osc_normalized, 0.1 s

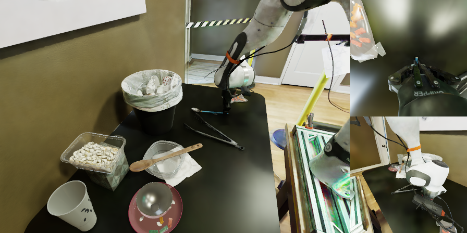R 420 -342 13, 0 0 -100, -31 95 0, 6. Camera 349 532 630, 33 -72 -61, -92 -40 -3

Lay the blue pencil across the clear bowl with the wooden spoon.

[-0.019, 0.016, 0.093, 0.000, 0.000, 0.000, 1.00]
